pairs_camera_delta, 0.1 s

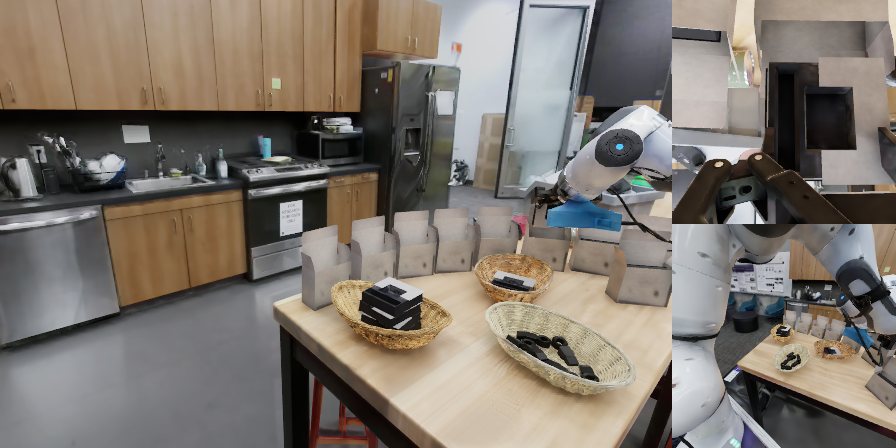R 569 -47 959, 23 25 94, -96 -8 26, 72. Camera 423, 1 -95 -31

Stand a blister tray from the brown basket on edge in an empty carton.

position x=+0 y=+21 z=+26 rotation rx=-0.2 ry=+0.1 rz=+0.8 grip=-10
